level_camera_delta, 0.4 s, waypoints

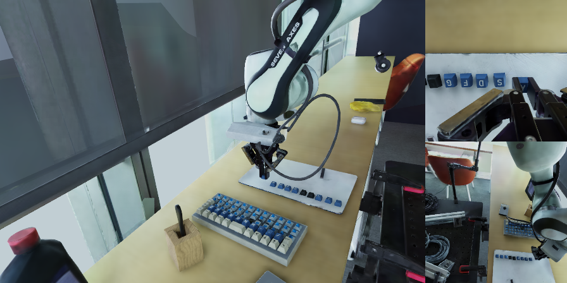R 117 413 656, 1 100 -1, -80 1 60, 15. Camera 450, -4 41 91, 100 9 0

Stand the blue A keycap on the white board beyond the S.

R497506503501500501486
